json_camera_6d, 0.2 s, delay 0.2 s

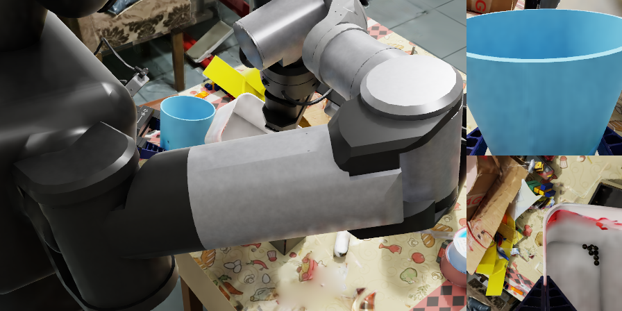R 93 -55 953, 15 39 91, -45 85 -28, 3. L -98 -19 1125, 95 31 -2, -18 48 -86, 87. Camera 875, 0 -70 -71
{"right": {"position": [0.093, -0.055, 0.953], "rotation": [0.882, 0.362, -0.303, -0.446, 0.849, -0.285], "gripper": 0.003}, "left": {"position": [-0.098, -0.019, 1.125], "rotation": [0.259, -0.818, -0.513, -0.177, 0.482, -0.858], "gripper": 0.087}}

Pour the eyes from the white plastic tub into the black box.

{"right": {"position": [0.086, -0.047, 0.985], "rotation": [0.909, 0.402, -0.108, -0.417, 0.887, -0.200], "gripper": 0.000}, "left": {"position": [-0.101, -0.020, 1.149], "rotation": [0.141, -0.688, -0.711, -0.145, 0.697, -0.703], "gripper": 0.074}}
